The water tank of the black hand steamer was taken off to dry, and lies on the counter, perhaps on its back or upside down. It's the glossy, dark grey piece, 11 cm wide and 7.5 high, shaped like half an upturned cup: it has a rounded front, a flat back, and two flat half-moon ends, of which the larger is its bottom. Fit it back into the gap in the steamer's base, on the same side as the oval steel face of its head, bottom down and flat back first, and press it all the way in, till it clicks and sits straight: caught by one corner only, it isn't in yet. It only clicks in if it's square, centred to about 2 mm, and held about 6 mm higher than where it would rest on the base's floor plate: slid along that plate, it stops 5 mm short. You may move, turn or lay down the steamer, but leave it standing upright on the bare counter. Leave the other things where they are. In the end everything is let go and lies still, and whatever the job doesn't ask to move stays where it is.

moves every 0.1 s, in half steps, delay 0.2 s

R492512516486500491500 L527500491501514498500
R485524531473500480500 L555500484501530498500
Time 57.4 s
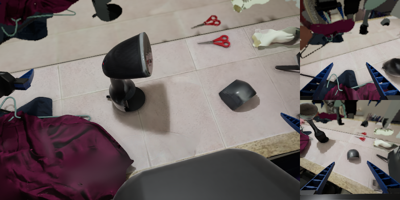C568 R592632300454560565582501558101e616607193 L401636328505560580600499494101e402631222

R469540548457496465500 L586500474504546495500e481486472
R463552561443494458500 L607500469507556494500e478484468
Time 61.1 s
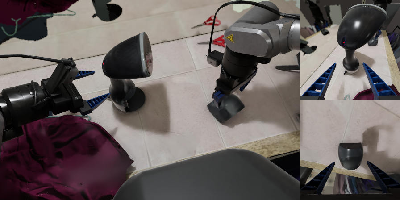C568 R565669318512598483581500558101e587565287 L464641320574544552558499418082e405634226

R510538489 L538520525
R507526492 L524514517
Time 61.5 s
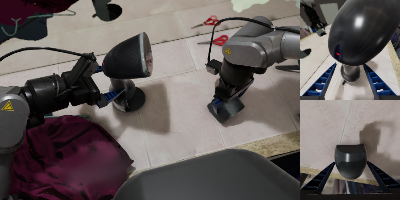C568 R566678317512598482581500558101e587569289 L473646326575544550556499417081e410635232

R503506497499500497460 L504502501501500498460
R503504497498500499460 L500500500500498500460
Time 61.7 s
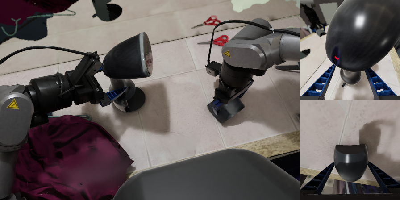C568 R566679316512598482581500558101e587569289 L474646327575544550556499417081e411635233

R503504497498500499460 L499502502500498500460
R503504497498500499460 L499500502500500500460
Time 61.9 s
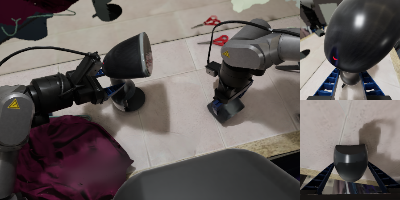C568 R566679316513598482581500558099e586569289 L474646327575543550556499417047e411636233

R503504497 L497500501500500500460
R503504497 L497500501500500500460
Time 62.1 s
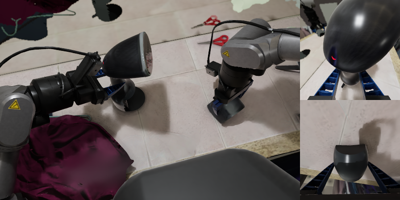C568 R566679316513597482581500558099e586570289 L474646327575543550556499417046e411636233

R503504497
R503504497
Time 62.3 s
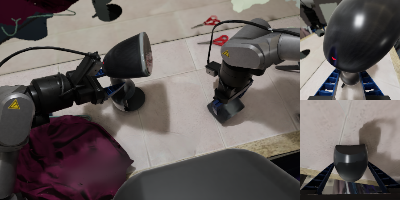C568 R566679316513597482581500558099e586570289 L474646327575543550556499417046e411636233

R503504497
R503504497
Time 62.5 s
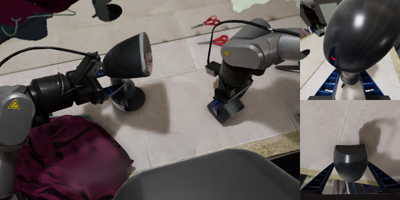C568 R566679316513597482581500558099e586570289 L474646327575543550556499417046e411636233

R503504497
R503504497
R503504497
R503504497
R503504497
R503504497
R503504497
R503504497
R503504497
R489478500499498502490
R475452504500496506490
R443444515501482532490
R426456522501470556490
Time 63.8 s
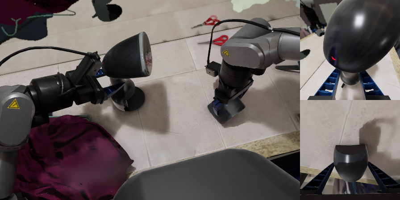C568 R565677316513597481581501559099e587569289 L474646327575543550556499417046e411636233

R426472522505468562490
R434486518508470560490
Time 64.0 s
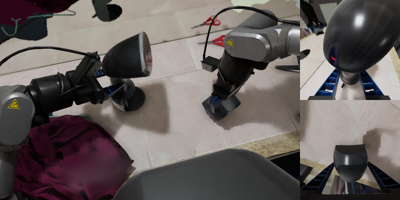C568 R558671317500598481573513567099e589568287 L474646327575543550556499417046e411636233

R437492515511470562490
R439498516514472561490
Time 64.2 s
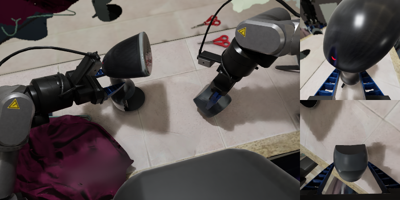C568 R552669319485597482563524574099e593569285 L474646327575543550556499417046e411636233

R439502514518474560490
R439504514521476559490
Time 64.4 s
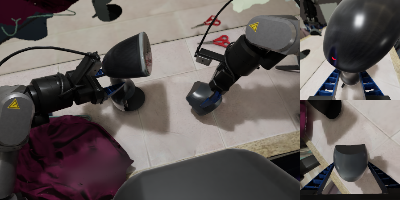C568 R543668321461590483542534584099e598573283 L474646327575543550556499417046e411636233

R441506515525480558490
R437510515528482557490
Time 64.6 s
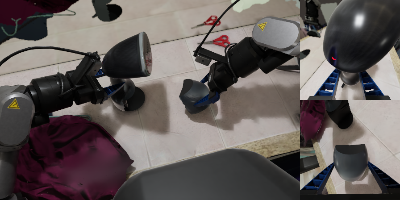C568 R536668323443581484524535590099e601579283 L474646327575543550556499417046e411636233

R430516511531484556490
R426520511532486557490
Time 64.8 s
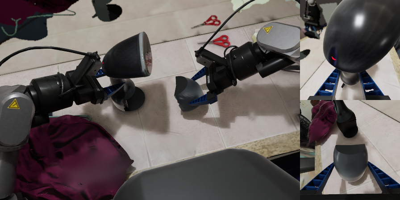C568 R529667325428569487510528595099e602585282 L474646327575543550556499417046e411636233

R424524510527492548490
R426528511523496541490
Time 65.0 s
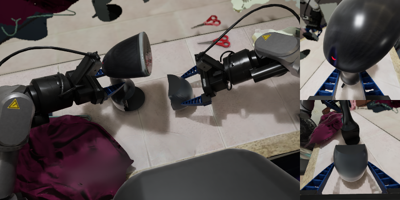C568 R521668326416554490498516599099e602594283 L474646327575543550556499417046e411636233

R438524505513498524490
R454524504501500509490
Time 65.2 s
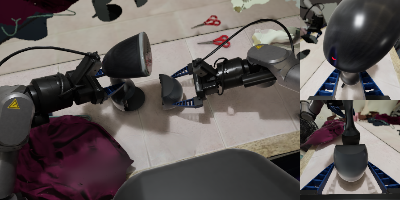C568 R513671328409541492493505600099e599603283 L474646327575543550556499417046e411636233

R473514505e474506514
R484510503e483498511
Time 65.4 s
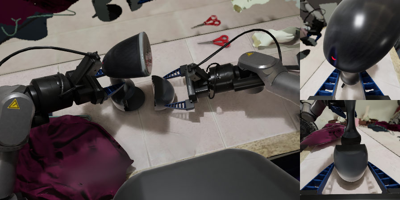C568 R508674328407535493493502600099e595609284 L474646327575543550556499417046e411636233

R495506502
R496500501
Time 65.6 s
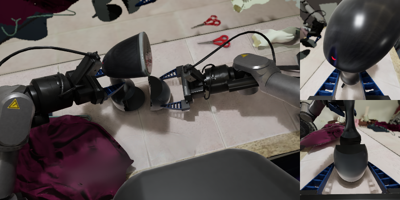C568 R505675328406534493493502600099e593611285 L474646327575543550556499417046e411636233

R497496501
R499496502
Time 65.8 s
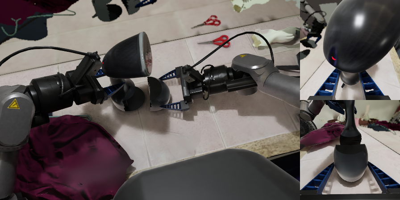C568 R505676328407535492492502600099e592610285 L474646327575543550556499417046e411636233

R499494502
R499494502
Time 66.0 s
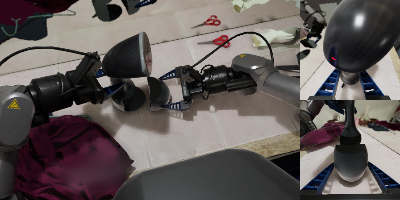C568 R505676328406535493493501600099e592610285 L474646327575543550556499417046e411636233

R499496502
hold
hold
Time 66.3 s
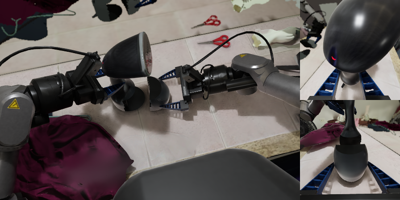C568 R504676328406534492492501600099e592610285 L474646327575543550556499417046e411636233

hold
R481498499
R463498497
R444494495
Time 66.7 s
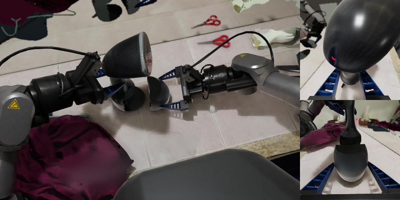C568 R504676328406535493493501600099e592610286 L474646327575543550556499417046e411636233

R438494494
R443498494
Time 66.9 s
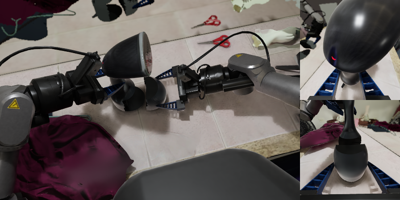C568 R500675329406534493493501600099e590610286 L474646327575543550556499417046e411636233

R450500490
R462502493
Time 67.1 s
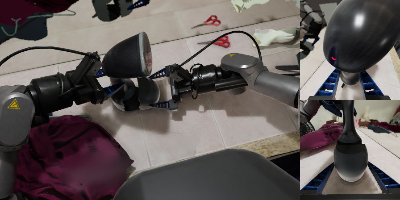C568 R494675329406534493493501600099e588611287 L474646327575543550556499417046e411636233

R470502493
R481504495
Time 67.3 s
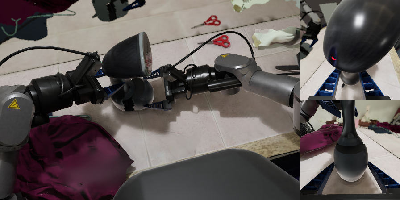C568 R490674328406534493493501600099e586611288 L474646327575543550556499417046e411636233

R489504496e486496508
R495504496e489494507
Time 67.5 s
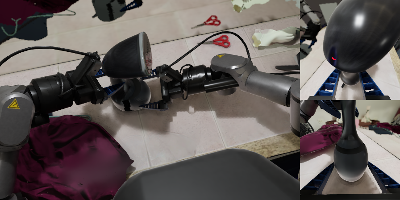C568 R487674328406534493493501600099e585611289 L474646327575543550556499417046e411636233

R499504497
hold
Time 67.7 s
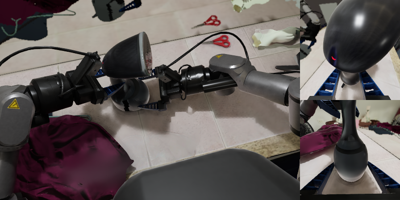C568 R486674328406534493493501600099e584611289 L474646327575543550556499417046e411636233

hold
hold
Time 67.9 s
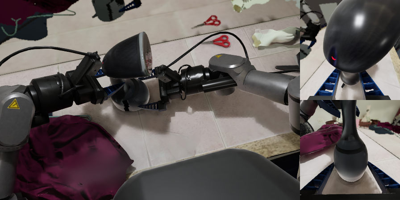C568 R486675328406534493493501600099e584610289 L474646327575543550556499417046e411636233

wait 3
R496500499
R494500500498498499490
R492500499
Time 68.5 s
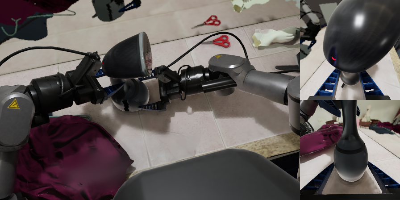C568 R486675327406534492492501600099e584610289 L474646327575543550556499417046e411636233

R494500500
R494500498
